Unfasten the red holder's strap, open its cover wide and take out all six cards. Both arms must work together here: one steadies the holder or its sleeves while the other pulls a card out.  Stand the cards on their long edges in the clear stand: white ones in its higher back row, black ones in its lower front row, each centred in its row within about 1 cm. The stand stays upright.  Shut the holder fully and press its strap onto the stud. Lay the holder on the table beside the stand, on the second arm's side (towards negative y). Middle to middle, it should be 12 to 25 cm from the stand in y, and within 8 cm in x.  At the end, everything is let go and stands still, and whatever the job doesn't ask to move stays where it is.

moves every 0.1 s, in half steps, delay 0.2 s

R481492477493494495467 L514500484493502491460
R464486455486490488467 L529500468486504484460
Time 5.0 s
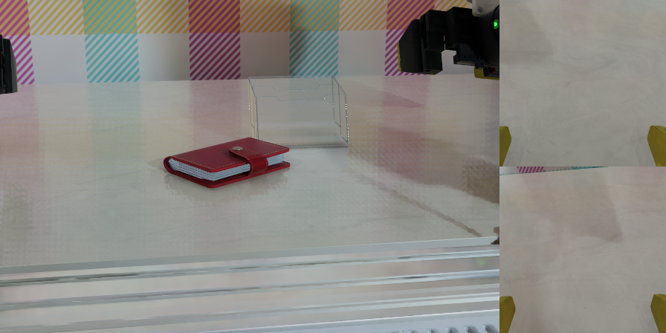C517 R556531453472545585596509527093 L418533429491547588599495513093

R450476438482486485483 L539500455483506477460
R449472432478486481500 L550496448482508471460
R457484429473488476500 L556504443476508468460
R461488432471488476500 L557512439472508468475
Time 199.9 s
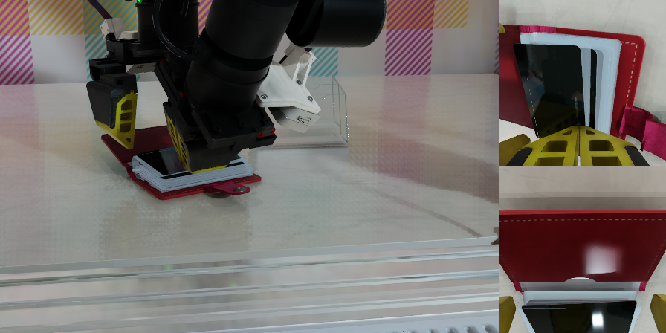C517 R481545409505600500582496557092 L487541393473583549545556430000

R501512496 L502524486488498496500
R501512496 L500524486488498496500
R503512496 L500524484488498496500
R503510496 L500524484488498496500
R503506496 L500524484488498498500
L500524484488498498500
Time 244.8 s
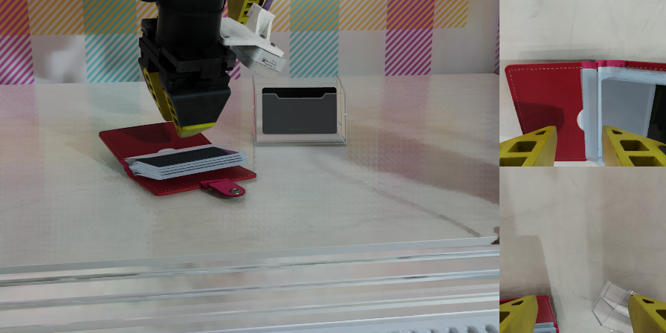C517 R486523448492597523587495548061 L482536410490596525549527417030

L499500451494496503500
L497502451494496503500
L496500455495496503500
L492498458495494503500
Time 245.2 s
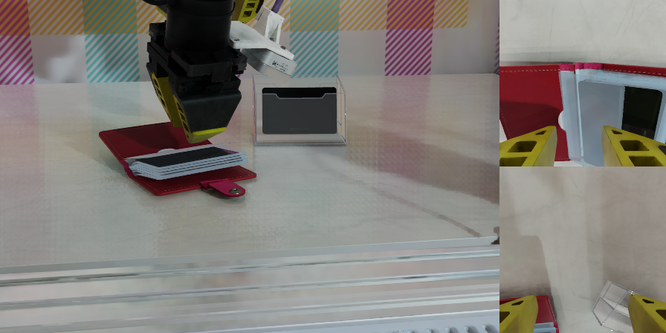C517 R486523448492597523587495548061 L485537407491597524549525417030

L491500462495494503500
L491502466495496503500
L488502468495496503500
L488500470495496503500
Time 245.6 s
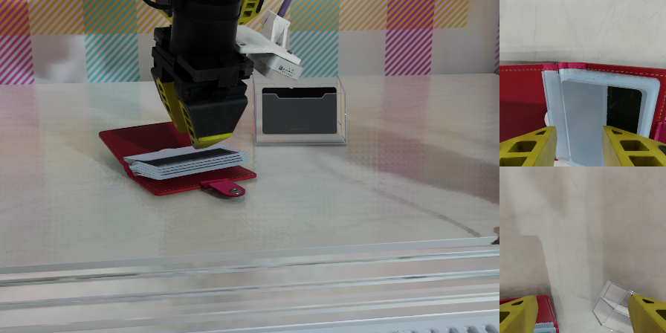C517 R486523448492597523587495548061 L486538405491597524550525417030

L490498472
L489498474
L489498474
L489498474
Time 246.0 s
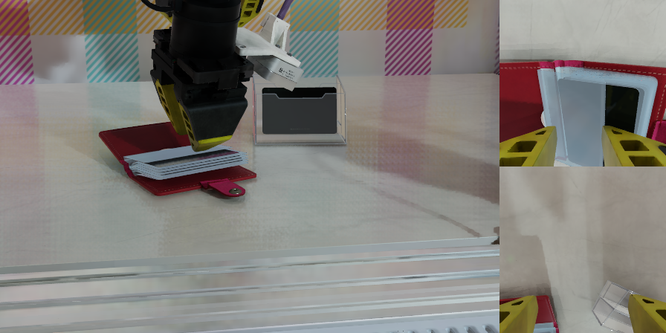C517 R486523447492597523587495548061 L486538405491597523550525417030

L489496476
L490494482
L491490491
L497490495
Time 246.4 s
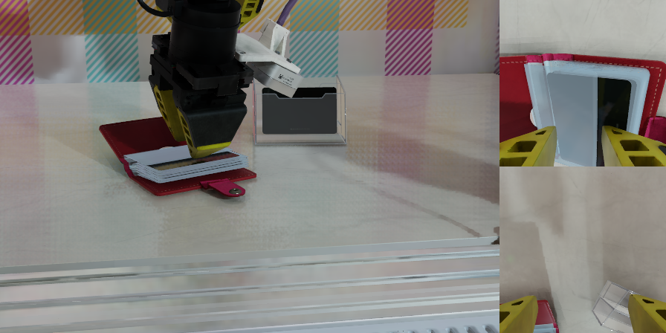C517 R486523447492597523587495548061 L485539402489597521551524417030

L500490500
L500494502
hold
hold
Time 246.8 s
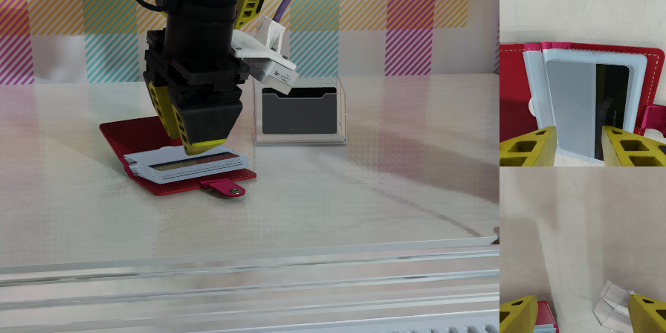C517 R486523447492597523587495548061 L484538402489597521551524418030

hold
L500506502
L499512504
L499512504
L503514506
L505516511
L505516511
